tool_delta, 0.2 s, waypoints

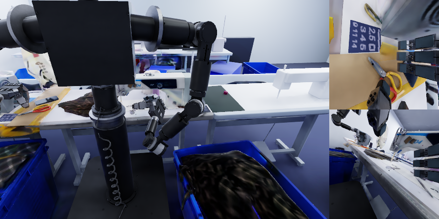R -156 521 963, -92 31 25, -37 -44 -82, 114, tips -110 -43 143, -160 -172 130, -135 -194 129, -108 -211 121. L -926 561 1053, 5 100 7, -68 -2 73, 48, tips -112 63 133, -112 117 132, -88 135 131, -66 157 125. Camera 621, 0 49 87, 100 0 0

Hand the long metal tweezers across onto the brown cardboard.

R511478480514501500499t500500500i500500500m500500500r500500500 L500499502500500500499i500500500m500500500r500500500
